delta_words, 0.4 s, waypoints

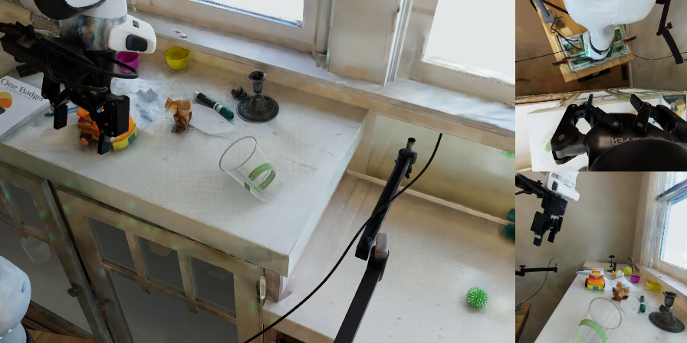R -275 559 624, -25 95 -20, -85 -11 52, 87. Camera 756, 0 71 70, 100 0 0

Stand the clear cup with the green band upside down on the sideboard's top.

R right 131 down 29 away 25 tipaway 1 cw 29 tipright 3
